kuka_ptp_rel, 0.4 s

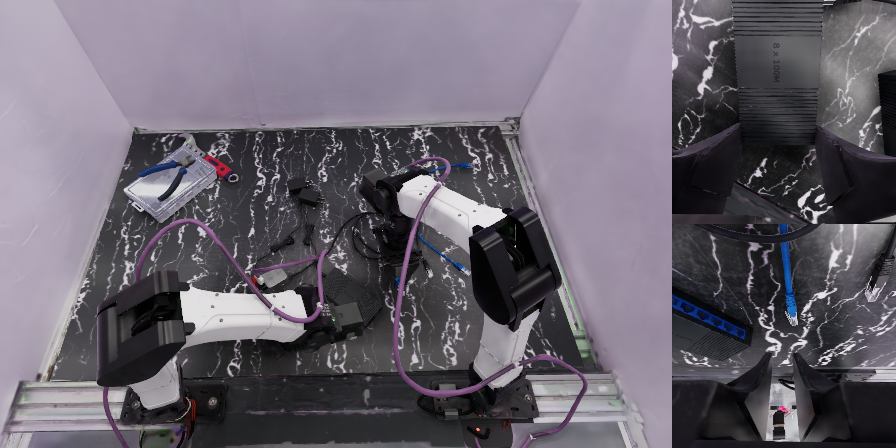R joints 30 108 80 -71 -1 22, 234 -152 66, -13 -6 -99, 14 -99 5, 20. L joints -73 101 61 -64 -34 -112, 139 78 28, 48 34 -81, 57 -82 -1, 65. Camera -117 -14 843, 53 -1 -84, -2 -100 0

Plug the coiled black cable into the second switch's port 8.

R: PTP_REL {A1 -0.79, A2 -0.92, A3 -1.61, A4 0.88, A5 0.49, A6 -3.86}
R: GRIP(20.1)
L: PTP_REL {A1 -0.08, A2 -0.19, A3 0.11, A4 -0.45, A5 -0.44, A6 0.11}
L: GRIP(39.9)
